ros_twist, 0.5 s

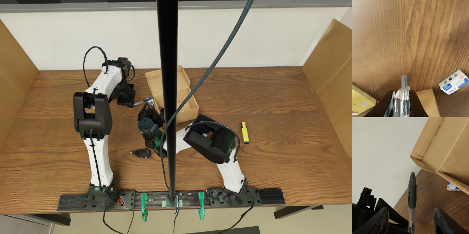R 361 94 158, 99 10 -11, -4 -51 -86, 41. L 412 190 111, 4 -9 -100, 100 -2 4, 14. Camera -190 -2 907, 55 -2 -83, -2 -100 1

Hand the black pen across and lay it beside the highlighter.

right_twist: {linear: {x: 0.000, y: 0.000, z: 0.000}, angular: {x: 0.00, y: 0.00, z: 0.00}}
right_gripper: {position: 0.043}
left_twist: {linear: {x: -0.012, y: -0.003, z: 0.000}, angular: {x: -0.01, y: 0.01, z: 0.00}}
left_gripper: {position: 0.009}
